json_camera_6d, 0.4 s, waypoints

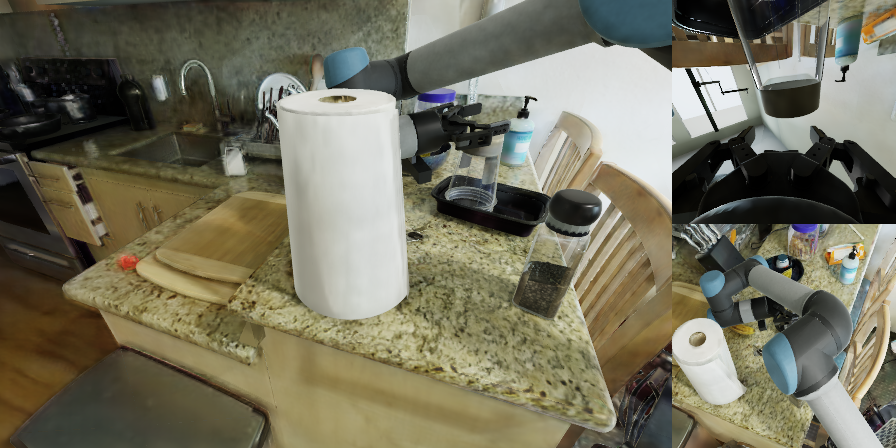R 283 -196 595, 97 -24 5, -19 -61 77, 85. Camera 355, -3 -85 -52
{"arm": {"position": [0.283, -0.196, 0.595], "rotation": [0.151, 0.752, 0.641, -0.194, -0.613, 0.766], "gripper": 0.085}}

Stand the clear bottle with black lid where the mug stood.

{"arm": {"position": [0.283, -0.186, 0.506], "rotation": [-0.059, 0.404, 0.913, 0.328, -0.856, 0.400], "gripper": 0.084}}
